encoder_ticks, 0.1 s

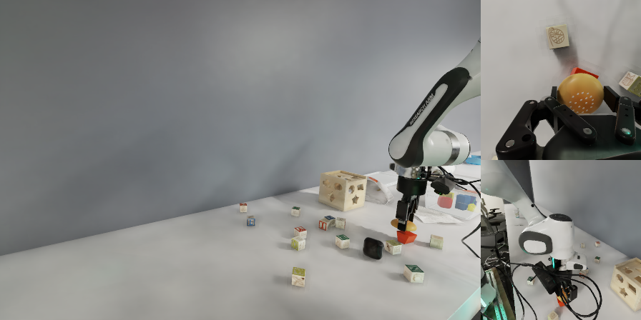R joints -8 -2 -36 -152 -2 152 -40, 309 -294 53, 1 0 -100, 2 100 0, 72. Camera 142 588 414, 73 -66 -19, -67 -74 0
1958,2027,1637,320,2021,3774,1595,72

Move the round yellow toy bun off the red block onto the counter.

1957,2101,1625,436,2098,3715,1517,32
